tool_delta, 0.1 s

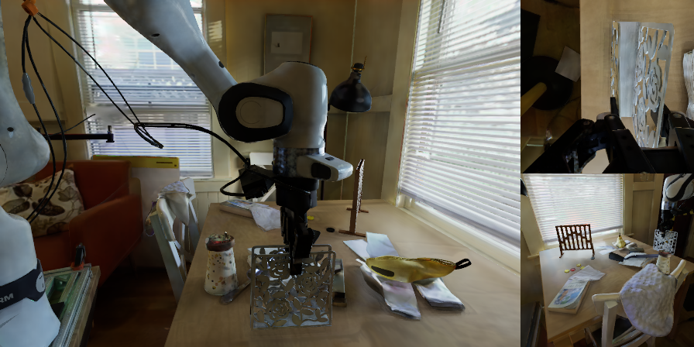R 63 265 435, -1 100 -3, -13 3 99, 35. Camera 424, 0 21 98, 100 -1 0

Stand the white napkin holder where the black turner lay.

R491502520497498502465
